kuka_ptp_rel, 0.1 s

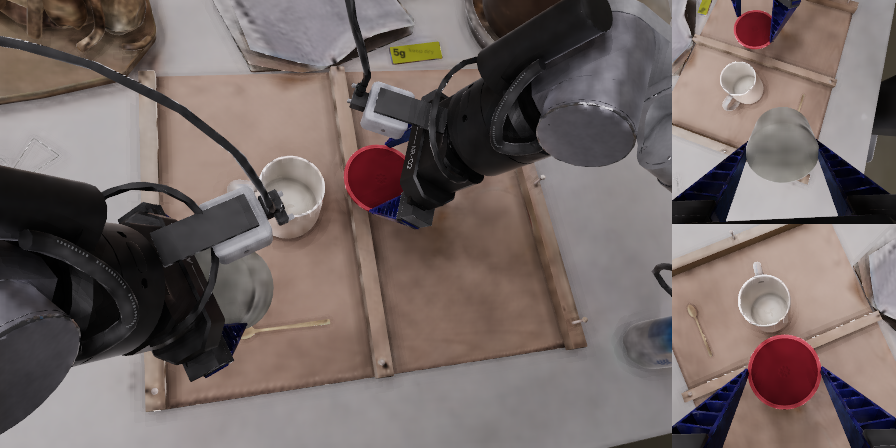R joints -52 -30 42 -95 -54 81 -102, 406 -11 126, 16 39 -91, 93 -37 1, 90. L joints -3 65 -4 -133 78 72 119, 278 189 188, 18 -50 -85, -94 -34 0, 82. Camera 163 186 700, 30 -21 -93, -14 -97 18

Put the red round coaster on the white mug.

R: PTP_REL {A1 -0.73, A2 1.48, A3 -0.06, A4 1.35, A5 0.21, A6 0.13, A7 -0.67}
R: GRIP(78.1)
L: GRIP(64.9)
